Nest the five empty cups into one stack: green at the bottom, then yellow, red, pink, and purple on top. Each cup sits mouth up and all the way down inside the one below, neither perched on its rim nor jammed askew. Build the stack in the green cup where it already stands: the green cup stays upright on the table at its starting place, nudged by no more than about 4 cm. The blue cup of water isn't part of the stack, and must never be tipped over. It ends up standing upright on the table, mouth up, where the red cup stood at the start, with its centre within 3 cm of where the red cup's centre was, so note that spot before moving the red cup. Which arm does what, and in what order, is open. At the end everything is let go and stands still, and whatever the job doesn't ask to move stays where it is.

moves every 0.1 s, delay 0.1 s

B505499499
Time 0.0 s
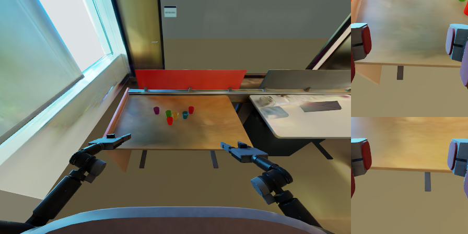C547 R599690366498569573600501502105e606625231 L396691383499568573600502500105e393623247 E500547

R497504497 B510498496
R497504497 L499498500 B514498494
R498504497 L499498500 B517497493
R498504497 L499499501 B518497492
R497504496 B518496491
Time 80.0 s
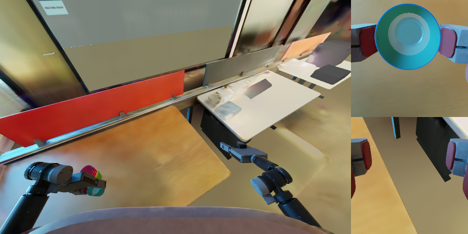C547 R598696360498569572600501503105e606631225 L374720292498600508598500522061e386629226 E500547

L500512499
L500513499
L500513500
L500512500
L500511499
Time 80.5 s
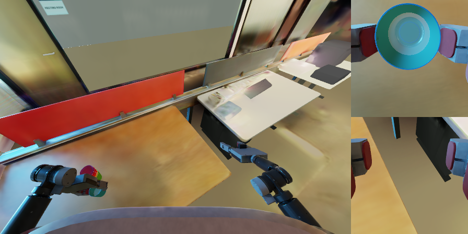C547 R598696360498569572600501503105e606631225 L373725292498600508598500522061e386629225 E500547

L500509499
L500508499
L500506499
L500504499
L500503500500500499540
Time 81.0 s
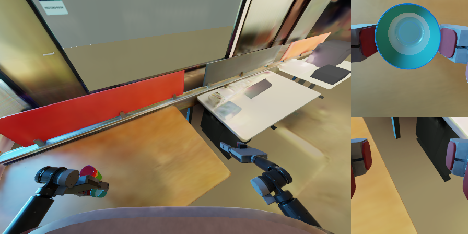C547 R598696360498569572600501503105e606631225 L373730292498600508598500522061e386629225 E500547

L500502500500500499540
L499501500500500500540
L500500500500500500516
L500500499500500500517
L500500500500500500505
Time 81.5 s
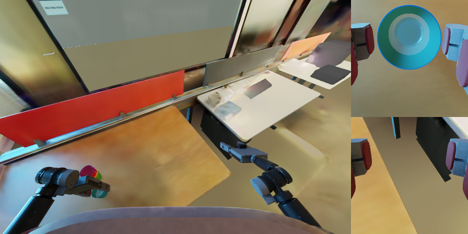C547 R598696360498569572600501503105e606631225 L374731292499600508598499522103e386629224 E500547

hold
hold
L500497499
L500494500
L500480501
L500467500
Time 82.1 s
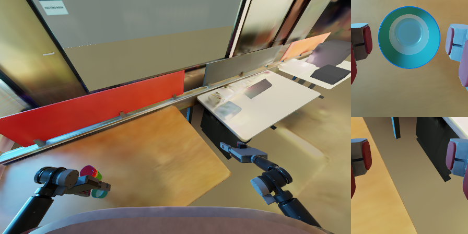C547 R598696360498569572600501503105e606631225 L374728291499600508598499522106e386629225 E500547

L500455502
L500446502
L500453503
L500461503
L500476503e509501515
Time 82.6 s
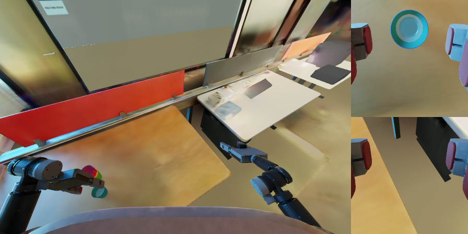C547 R598696360498569572600501503105e606631225 L374704291499600507598499522106e385629230 E500547

L500489503e512502509
L502496501
hold
hold
hold
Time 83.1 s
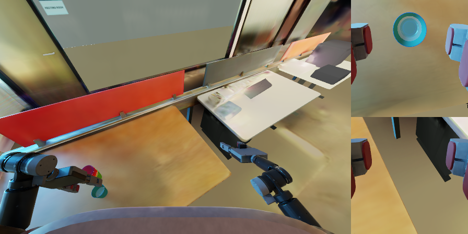C547 R598696360498569572600501503105e606631225 L373699291499600508598499522106e387629234 E500547

hold
hold
hold
hold
hold
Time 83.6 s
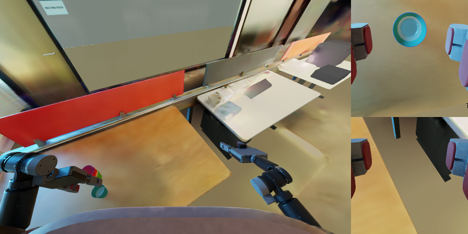C547 R598696360498569572600501503105e606631225 L373699291499600508598499522106e387629234 E500547

hold
hold
hold
hold
hold
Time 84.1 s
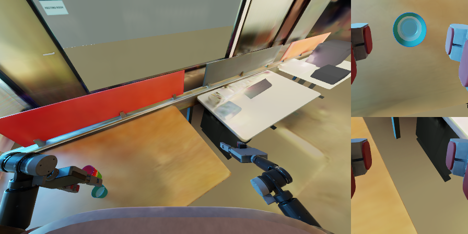C547 R598696360498569572600501503105e606631225 L373699291499600508598499522106e387629234 E500547

done
